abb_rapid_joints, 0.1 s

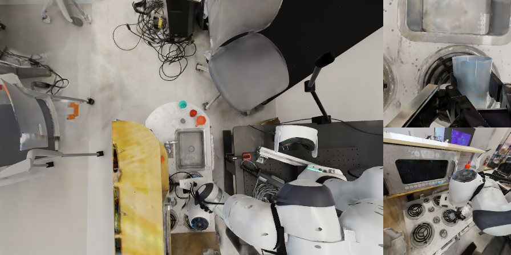R joints -3 53 6 -112 -54 157 -44, 547 29 45, 3 -25 -97, -99 -11 0, 45. Camera 565 -215 1078, 0 -6 -100, -100 0 0
MoveAbsJ [-2.9,52.5,5.8,-111.7,-53.9,156.7,-44.1], vmax, fine, tool0;
g_MoveTo 44.7;

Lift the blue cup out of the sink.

MoveAbsJ [-2.9,52.5,5.8,-111.8,-53.9,156.6,-44.1], vmax, fine, tool0;
g_MoveTo 12.2;
